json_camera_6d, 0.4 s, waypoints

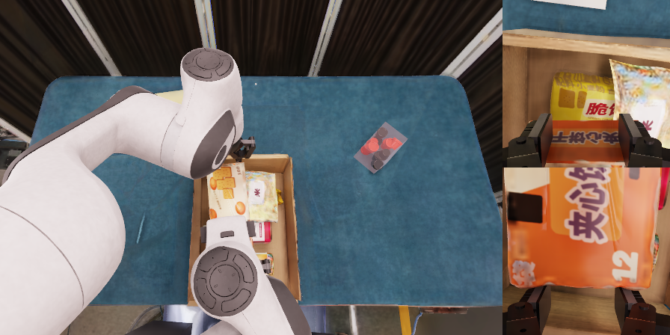R -33 211 638, -2 28 96, 99 -12 5, 44. L -59 -14 714, 0 38 92, 99 -12 5, 44. Camera 876, 1 -33 -94
{"right": {"position": [-0.033, 0.211, 0.638], "rotation": [-0.128, -0.952, 0.278, 0.992, -0.118, 0.051], "gripper": 0.044}, "left": {"position": [-0.059, -0.014, 0.714], "rotation": [-0.127, -0.916, 0.380, 0.992, -0.115, 0.053], "gripper": 0.044}}

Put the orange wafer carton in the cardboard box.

{"right": {"position": [-0.048, 0.216, 0.636], "rotation": [-0.112, -0.959, 0.262, 0.994, -0.103, 0.047], "gripper": 0.044}, "left": {"position": [-0.071, 0.005, 0.710], "rotation": [-0.104, -0.913, 0.395, 0.995, -0.093, 0.048], "gripper": 0.044}}
